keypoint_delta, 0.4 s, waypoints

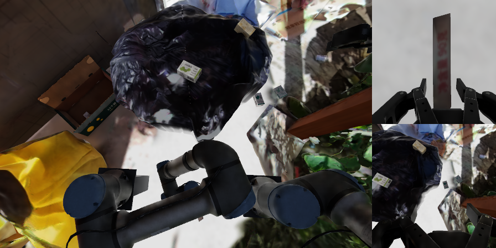R 375 337 282, 3 89 45, 100 0 -6, 88. L 38 1149 -154, 8 96 -28, -96 0 -28, 56. Camera 1183, -2 96 28, 100 2 0

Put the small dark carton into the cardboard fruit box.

L498513500503501502495501499
